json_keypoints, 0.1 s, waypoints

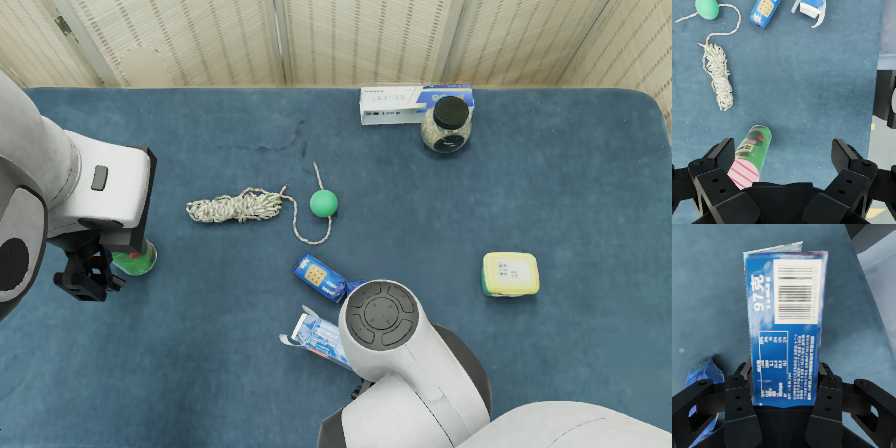R 253 -60 79, -3 -7 -100, -93 37 0, 46. L 340 253 333, 4 0 -100, -100 -1 -4, 85. Camera 164 -4 871, 37 3 -93, 6 -100 -1
{"right": {"points": [255.7, -52.2, 198.6, 283.0, -72.5, 78.9, 222.0, -48.0, 78.9]}, "left": {"points": [334.5, 252.7, 453.2, 287.5, 252.4, 331.0, 392.3, 253.9, 335.7]}}

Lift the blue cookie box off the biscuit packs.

{"right": {"points": [256.7, -39.6, 174.9, 286.0, -54.4, 54.8, 224.8, -29.7, 55.0]}}
